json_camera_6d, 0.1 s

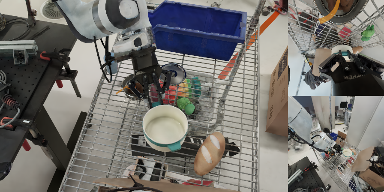R 34 25 871, 25 95 17, 95 -28 16, 26. Camera 823, 0 -56 -83
{"arm": {"position": [0.034, 0.025, 0.871], "rotation": [-0.202, -0.123, 0.972, 0.947, -0.279, 0.161], "gripper": 0.026}}

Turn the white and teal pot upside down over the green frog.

{"arm": {"position": [0.037, -0.023, 0.814], "rotation": [-0.270, -0.019, 0.963, 0.879, -0.413, 0.238], "gripper": 0.000}}
